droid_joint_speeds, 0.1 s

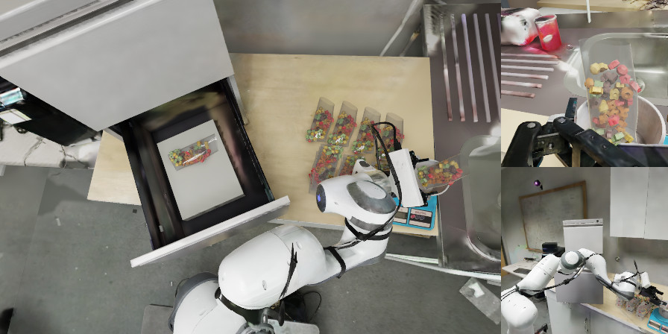R joints -8 56 -47 -82 -87 165 -35, 612 -613 159, 23 -92 -33, -97 -19 -14, 88. Camera 438 -208 952, 24 12 -96, 3 -99 -11

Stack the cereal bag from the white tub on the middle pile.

[-0.06, 0.05, 0.06, 0.07, -0.01, -0.02, -0.33, 0.00]
